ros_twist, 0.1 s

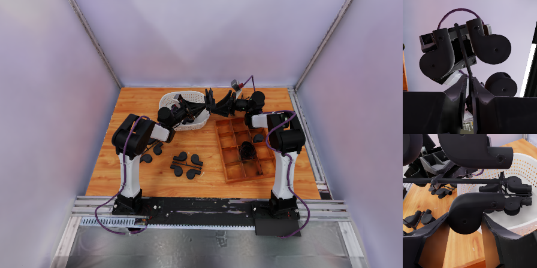R 440 -44 172, 8 99 8, 95 -6 -30, 40. L 428 12 210, 56 -80 21, 5 29 96, 4. Camera -110 -2 853, 51 3 -86, 2 -100 -2

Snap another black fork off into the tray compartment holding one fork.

right_twist: {linear: {x: -0.012, y: -0.013, z: -0.059}, angular: {x: 0.02, y: -0.04, z: 0.01}}
right_gripper: {position: 0.000}
left_twist: {linear: {x: -0.005, y: -0.007, z: 0.000}, angular: {x: 0.00, y: 0.00, z: 0.00}}
left_gripper: {position: 0.000}
